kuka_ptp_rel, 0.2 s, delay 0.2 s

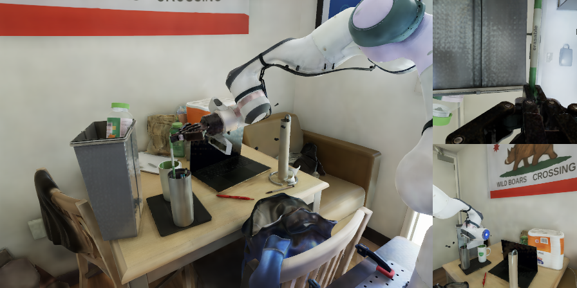R joints -37 38 44 -103 66 117 -129, 655 239 324, 6 99 -15, -100 6 0, 7. Camera -58 507 586, 80 -48 -36, -52 -85 -3

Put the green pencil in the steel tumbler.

PTP_REL {A1 0.35, A2 1.51, A3 -0.37, A4 0.32, A5 -0.08, A6 0.50, A7 -1.05}
GRIP(0.0)
